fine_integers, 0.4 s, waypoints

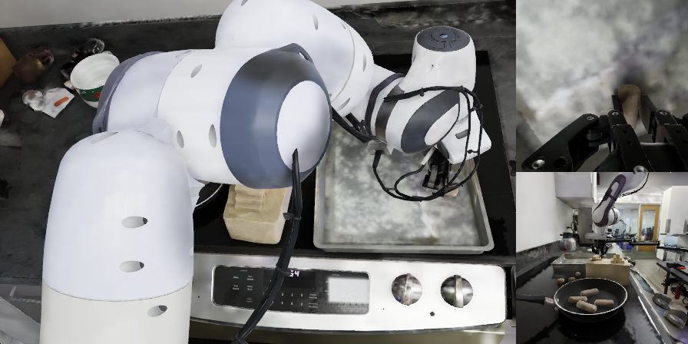R 570 -327 20, -3 -9 -100, 95 -33 0, 24. Camera -4 -208 872, 56 22 -80, 14 -98 -17
57007,-32663,2023,25125,17894,-1151,2438

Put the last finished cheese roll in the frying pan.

56819,-32520,2997,25084,17954,-1144,35
